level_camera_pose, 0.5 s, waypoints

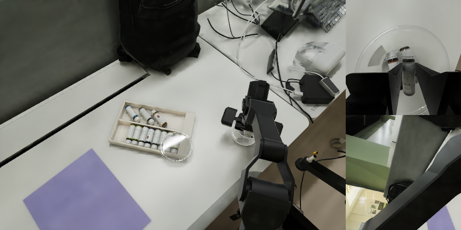R 276 726 386, 26 92 28, 89 -12 -44, 20. Camera 772, 0 85 52, 100 0 0
R569681346526592528589488456020

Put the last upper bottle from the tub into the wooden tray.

R569658347526592529589488456015
